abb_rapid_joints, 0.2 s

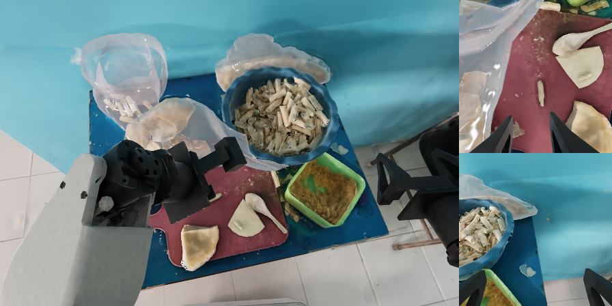R joints 32 -4 -3 126 -5 -26 1, 444 -242 182, 94 3 -35, 3 -100 0, 89. L joints -6 16 -16 -116 -56 42 82, 433 93 117, 24 -36 -90, -93 -36 -10, 33. Camera 287 66 581, 40 -4 -91, -4 -100 3
T_ROB_R: MoveAbsJ [31.7,-4.5,-3.1,126.2,-4.6,-25.5,1.2], vmax, fine, tool0;
T_ROB_R: g_MoveTo 89.5;
T_ROB_L: MoveAbsJ [-6.1,16.1,-16.2,-116.2,-56.0,42.5,81.7], vmax, fine, tool0;
T_ROB_L: g_MoveTo 33.1;

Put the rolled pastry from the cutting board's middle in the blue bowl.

T_ROB_R: MoveAbsJ [31.7,-4.6,-3.5,126.2,-4.9,-25.5,1.4], vmax, fine, tool0;
T_ROB_R: g_MoveTo 89.3;
T_ROB_L: MoveAbsJ [-10.4,11.9,-13.8,-114.7,-55.5,38.5,76.4], vmax, fine, tool0;
T_ROB_L: g_MoveTo 33.6;
